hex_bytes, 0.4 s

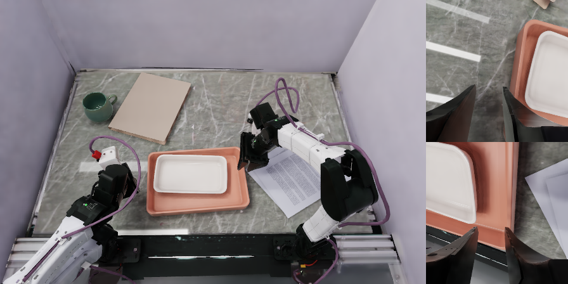R 124 873 447, -36 92 13, 93 36 4, 36. L -256 877 389, -6 61 79, 94 -22 24, 35. Camera 966, 2 85 52, 100 -2 0

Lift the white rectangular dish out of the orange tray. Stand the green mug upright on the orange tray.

74A7437A489799E8B595A9F17839218A6763861953
